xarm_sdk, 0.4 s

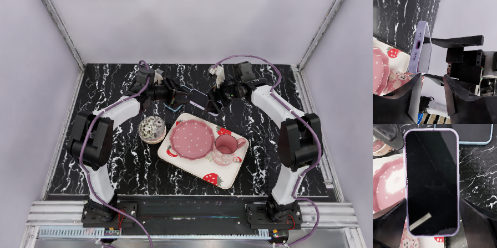R 406 -77 153, 27 75 -60, 85 -47 -21, 75. L 416 17 187, 41 -83 -38, 26 -30 92, 33. Camera -162 18 959, 50 0 -86, 1 -100 0
right.set_servo_cartesian([406.0, -76.5, 152.8, -160.8, -50.5, 46.0])
right.set_gripper_position(728)
left.set_servo_cartesian([415.8, 16.7, 186.6, 112.7, 5.3, 28.3])
left.set_gripper_position(318)

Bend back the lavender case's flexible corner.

right.set_servo_cartesian([406.1, -76.7, 152.8, -160.8, -50.4, 46.0])
right.set_gripper_position(333)
left.set_servo_cartesian([417.8, 13.9, 183.5, 112.8, 5.7, 28.3])
left.set_gripper_position(543)
